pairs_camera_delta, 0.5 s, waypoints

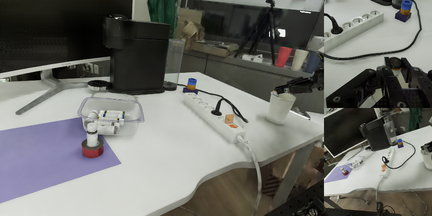R 441 -68 767, -87 22 44, 35 -34 87, 22. Camera 335, 12 -90 -42

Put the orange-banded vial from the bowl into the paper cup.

position x=+5 y=+7 z=+11 rotation rx=+1.5 ry=+0.0 rz=+0.0 grip=-22
